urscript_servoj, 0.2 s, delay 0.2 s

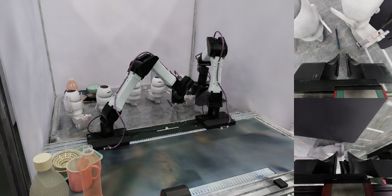R joints -19 100 63 -59 -7 56, 255 -338 58, -5 15 -99, -97 -25 1, 36. L joints -77 129 86 -6 -50 -37, 227 -175 43, 84 -24 -49, -31 -95 -6, 21. Camera -951 423 584, 88 -30 -37, -32 -95 0
servoj([-0.3302, 1.7390, 1.0965, -1.0351, -0.1261, 0.9795]) # right
rq_move(148) # right
servoj([-1.3485, 2.2559, 1.5073, -0.1087, -0.8741, -0.6466]) # left
rq_move(193) # left

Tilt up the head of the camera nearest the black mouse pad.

servoj([-0.3193, 1.7775, 1.0820, -1.0121, -0.1356, 0.9869]) # right
rq_move(145) # right
servoj([-1.2113, 2.0303, 1.3400, 0.2975, -0.5016, -0.2878]) # left
rq_move(206) # left
